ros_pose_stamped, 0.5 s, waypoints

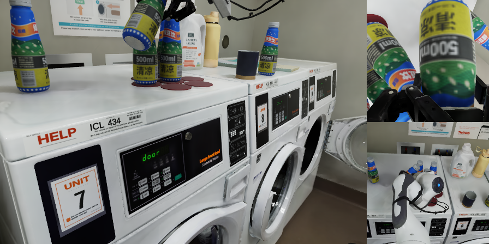R 710 -14 199, 72 38 -58, 7 79 61, 63. Camera 202 432 145, 61 -72 -33, -75 -66 5
pose: {position: {x: 0.7096, y: -0.0136, z: 0.1989}, orientation: {x: 0.157, y: 0.874, z: 0.283, w: 0.362}}
gripper: {position: 0.0633}

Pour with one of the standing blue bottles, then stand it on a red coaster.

pose: {position: {x: 0.6763, y: -0.0947, z: 0.1897}, orientation: {x: 0.226, y: 0.845, z: 0.353, w: 0.331}}
gripper: {position: 0.0230}
